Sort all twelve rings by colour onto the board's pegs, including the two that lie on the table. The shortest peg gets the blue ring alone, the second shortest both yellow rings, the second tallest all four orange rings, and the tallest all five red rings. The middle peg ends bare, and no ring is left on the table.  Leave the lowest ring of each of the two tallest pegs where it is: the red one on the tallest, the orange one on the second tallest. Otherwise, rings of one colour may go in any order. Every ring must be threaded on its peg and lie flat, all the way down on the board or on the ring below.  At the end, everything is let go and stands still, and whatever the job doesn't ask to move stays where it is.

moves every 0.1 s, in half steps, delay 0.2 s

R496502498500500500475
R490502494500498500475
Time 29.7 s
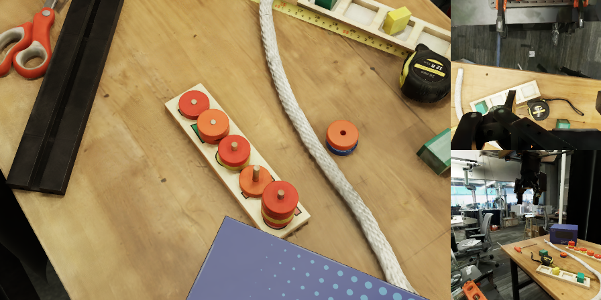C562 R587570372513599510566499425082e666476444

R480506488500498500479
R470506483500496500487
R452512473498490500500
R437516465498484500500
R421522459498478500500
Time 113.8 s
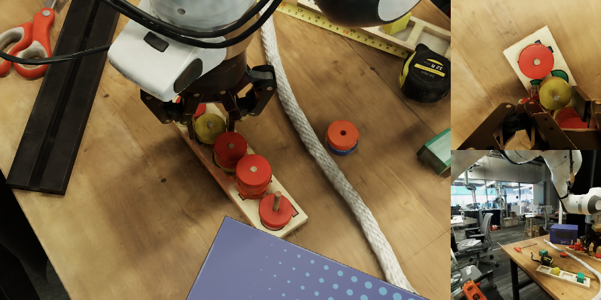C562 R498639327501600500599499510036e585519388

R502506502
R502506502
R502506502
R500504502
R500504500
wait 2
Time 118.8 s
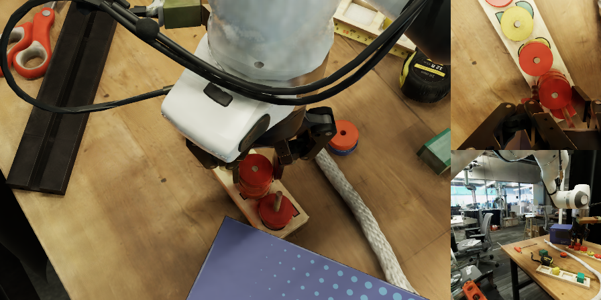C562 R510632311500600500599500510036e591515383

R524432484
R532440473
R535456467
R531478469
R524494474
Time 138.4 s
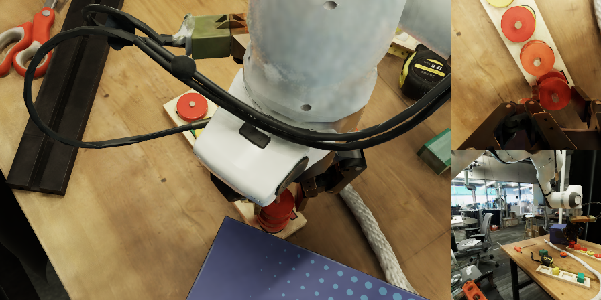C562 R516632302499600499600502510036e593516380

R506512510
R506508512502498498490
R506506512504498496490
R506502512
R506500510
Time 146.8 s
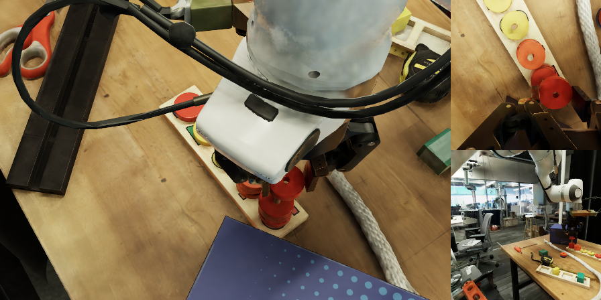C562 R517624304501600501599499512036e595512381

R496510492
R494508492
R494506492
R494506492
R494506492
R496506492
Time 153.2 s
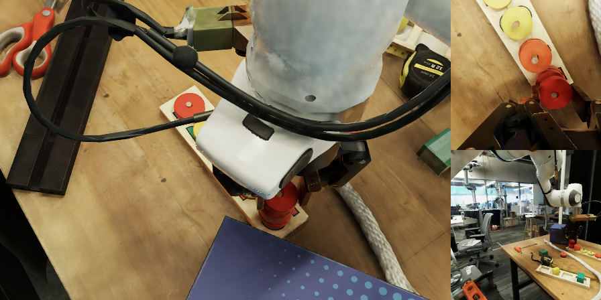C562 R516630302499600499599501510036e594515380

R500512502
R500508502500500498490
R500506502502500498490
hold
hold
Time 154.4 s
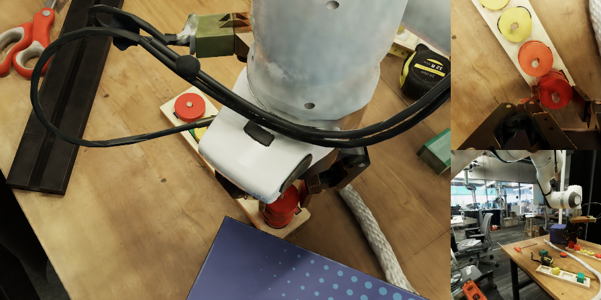C562 R517633303500600500599500510039e593516380

R500480498500500500507
R500470500
R498458506
R496446510
R477450534
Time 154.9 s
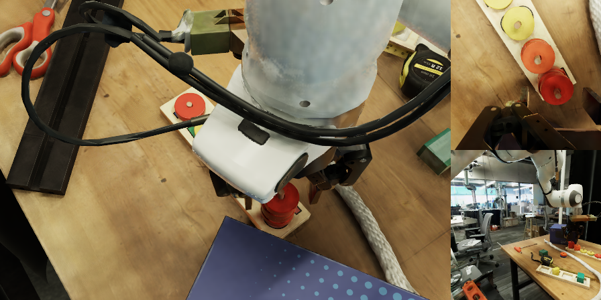C562 R516631303500600500600500510057e593516380

R461458553
R449484571
R445508577
R453520567
R471538549
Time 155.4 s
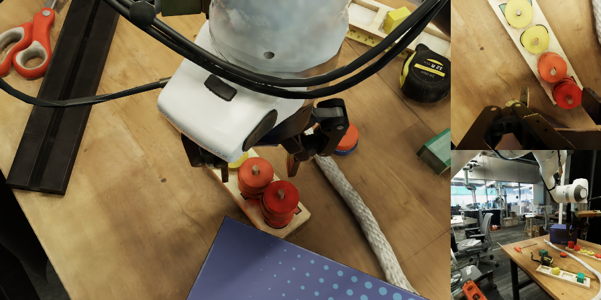C562 R509625309499600501599501510057e592514383

R485548532
R494550518
R498548506
R502540502
R502532500
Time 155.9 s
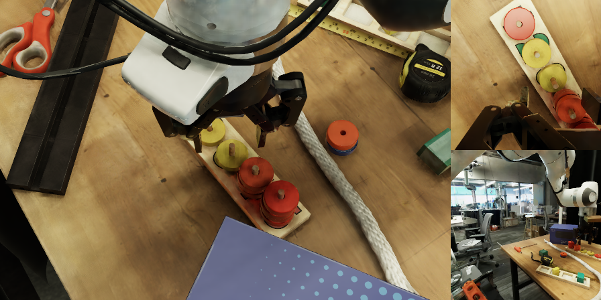C562 R503631319501600502599499510057e588517386

R502524500
R502520500
R502518502
R504518502
R504518502
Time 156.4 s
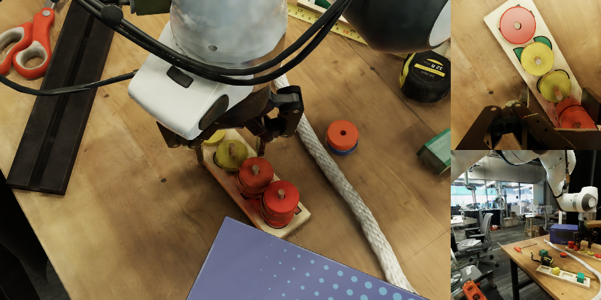C562 R504637319501600502599499510057e587519385

R506518502
R504512502
R504508502
R502504502
R502502500
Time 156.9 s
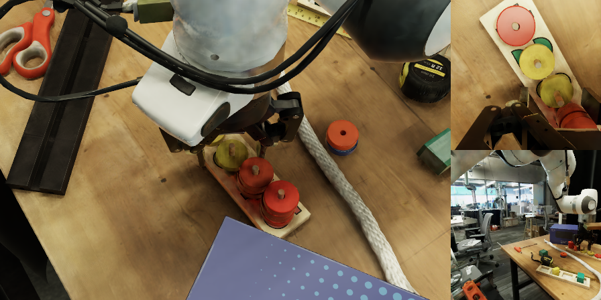C562 R504640319501600502599499510057e587520385

hold
hold
R504500502
R506498504
R506496502
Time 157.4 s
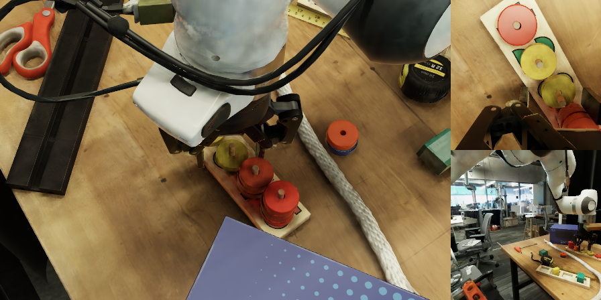C562 R504640319500600501599500510057e587520385

R506492500
R506490498
R506492498
R506494498
R504498500
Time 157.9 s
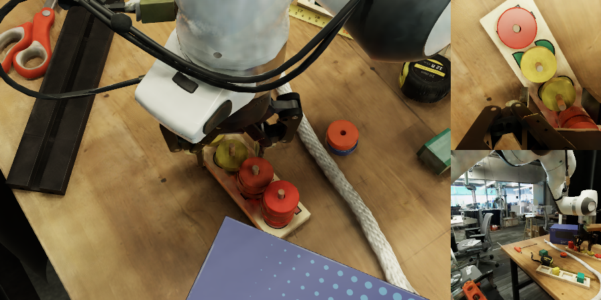C562 R504641319499600501599501510057e587520385

hold
hold
hold
R500502498500500500460
R500502498500500500460
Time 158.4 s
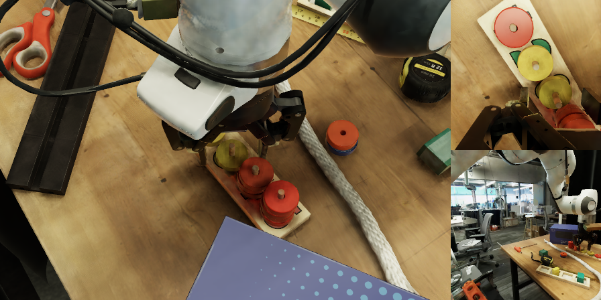C562 R504640319500600500599500510057e587519385

R500502498500500500460
R498502498500500500460
R498502500500500500463
R498502500500500500465
R498502500500500500465
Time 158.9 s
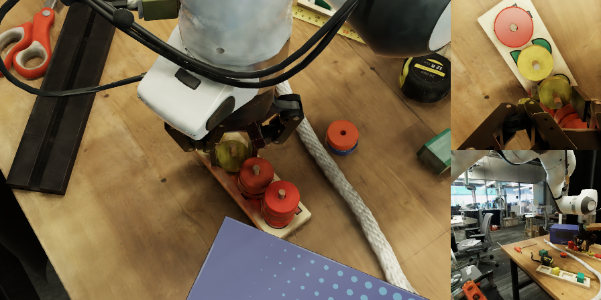C562 R504640319500600500599500510035e587519385

R500496500500500500465
R500490502
R506480504
R510470508
R512454510
R512442512
R510440512
R510440512
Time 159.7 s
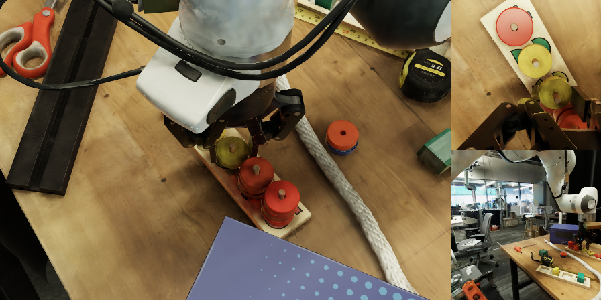C562 R504637319499600500599501510035e588517386

R494460524
R481478534
R479492534
R477504532
R480508524
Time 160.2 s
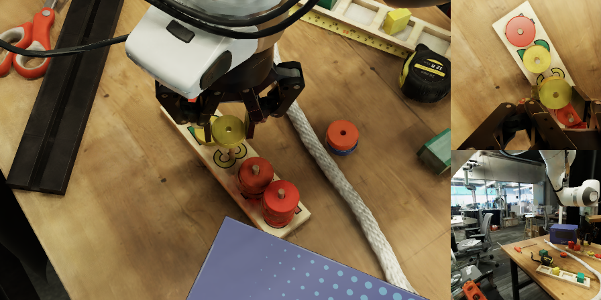C562 R503629322499600499599501510035e589513388

R482512516
R482514512
R486512506
R486514502
R486516500
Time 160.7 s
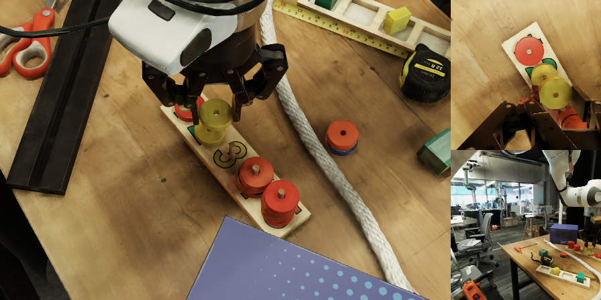C562 R500630327500600500599501510035e588513390

R488518498
R488520498
R490520496
R488516494
R486510492
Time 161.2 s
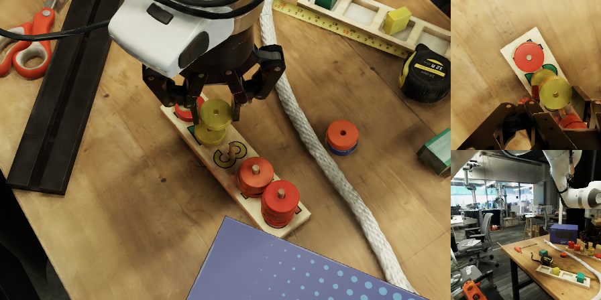C562 R500632328500600500599500510035e587514390

R484506492
R484506492
R486506492
R486506492
R488506494
R490506494
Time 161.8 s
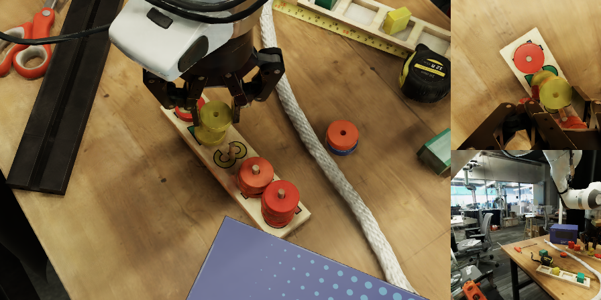C562 R499633328501600500599499510035e586515390

R494504498
hold
hold
R502496502
R502496502
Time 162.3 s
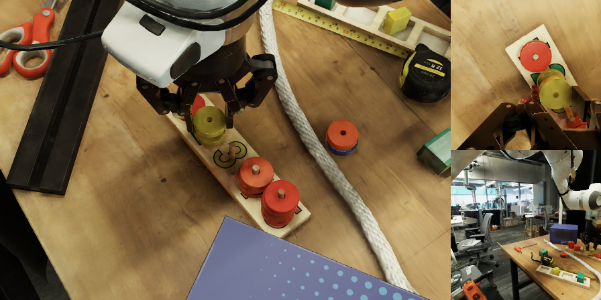C562 R498634327500600500599500510035e586517390

R504498502
R504498502
R504498502
R504498502
R504498502
R504498504
R502498504
R502498504
R502498504
R504498502
R504498502
R504498502
R502498502
R502498502
R502500502
R500504504
R502504504
R500504502
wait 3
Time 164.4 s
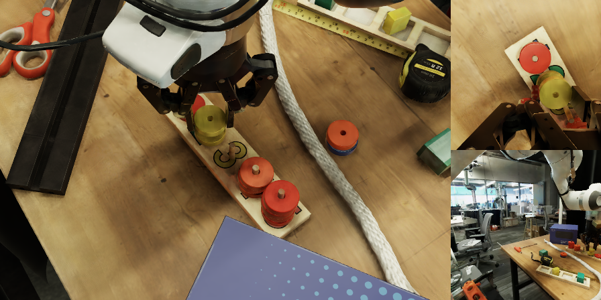C562 R498635327500600500599500510035e586517389

R500504500
R500504500
R500504500
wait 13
R500504500
R500510500498500502490
R502514500
R504516502
R504512504
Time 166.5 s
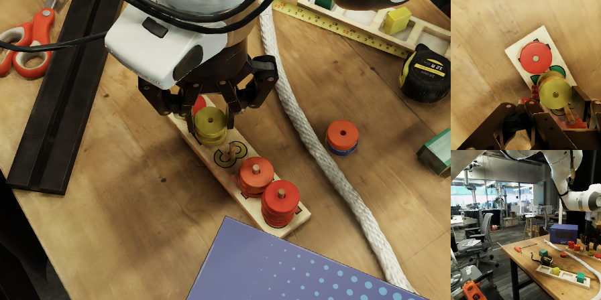C562 R498635327500600500599501510035e586517389

R504508504502500498490
R502506502
R502504502
R502504502
R502504502
R502504502
R502504502
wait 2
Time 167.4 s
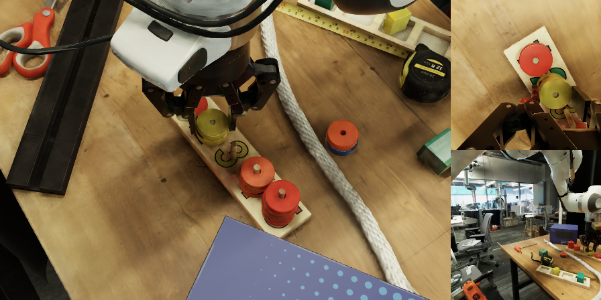C562 R499637328500600500599501510035e586517389

hold
R496500498
R496500498
R496500498
R496500498
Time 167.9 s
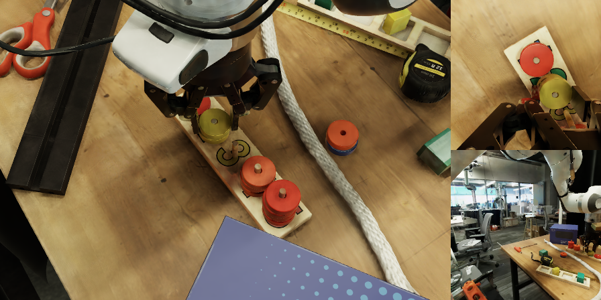C562 R499637328500600500599500510035e586517389

hold
hold
R498498498500500500522
R500498498500500500522
R500494498500500500522
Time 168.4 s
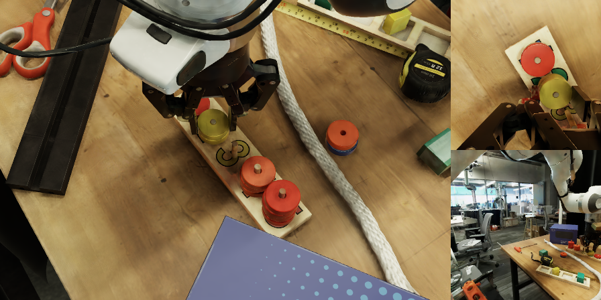C562 R499637328500600500599500510035e585517389

R500488500500500500515
R500480502500500500508
R502472502
R490464518
R481458532
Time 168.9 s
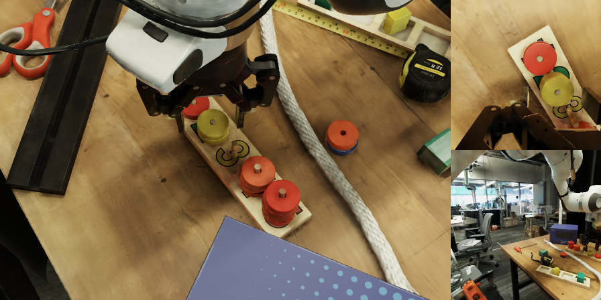C562 R498636328500600500599500510057e585517389

R473474546
R473492552
R479504546
R491518532
R502524518
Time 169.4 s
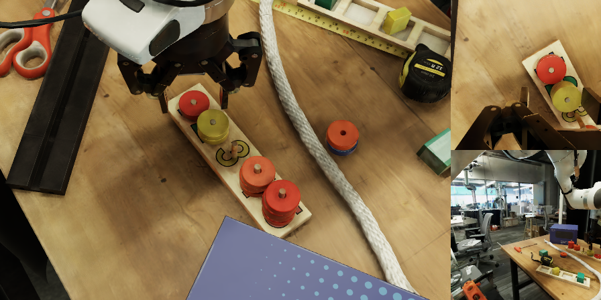C562 R493633333499600500600500509057e584517391

R506528508
R506524504
R504522504
R502520502
R500518502
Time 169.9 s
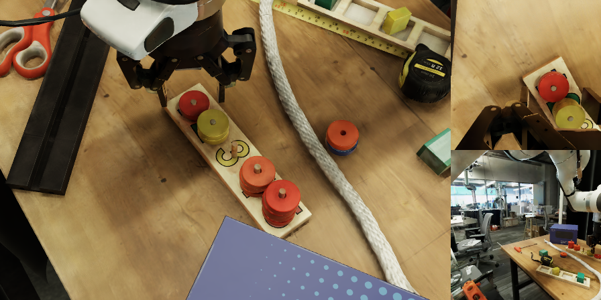C562 R493637336501600501600499509057e583518392

R500516502
R500516502
R500512502
R500508502
R500504502
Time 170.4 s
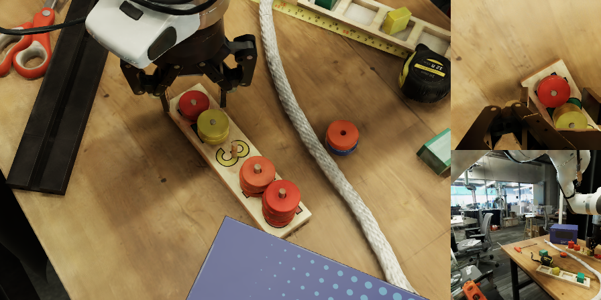C562 R493639336502600501600498509057e583519392

hold
hold
R504500504
R504498504
R504496502
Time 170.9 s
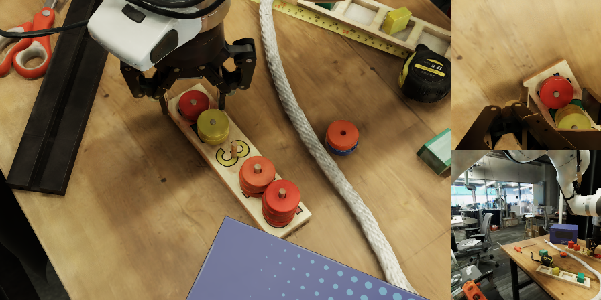C562 R493640336500600501600500510057e582520392

R504494502
R504492500
R504492500
R502494500
hold
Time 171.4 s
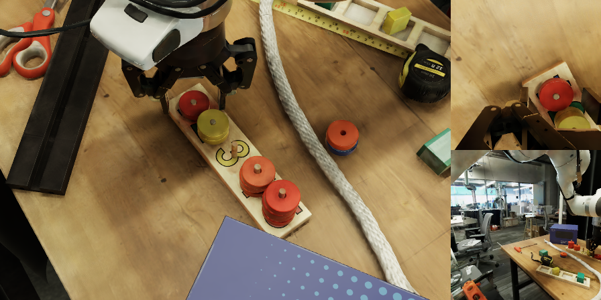C562 R493641336500600500599500510057e583519392

hold
hold
hold
hold
R500502500500500498460
R500502498500500498460
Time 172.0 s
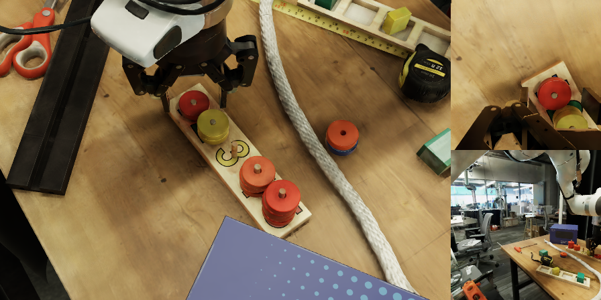C562 R493640336500600500599500510057e583519392

R500502498500500498460
R500502498500500498460
R502502498500500498463
R502502498500500498465
R500502498500500498465
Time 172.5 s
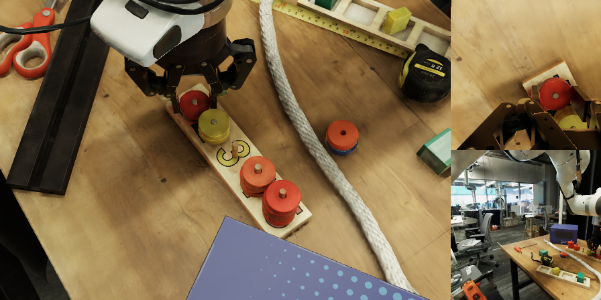C562 R493640337500600500599500510036e583519392

R500496498500500500465
R500490498
R502480500
R506470502
R508452500
R510438498
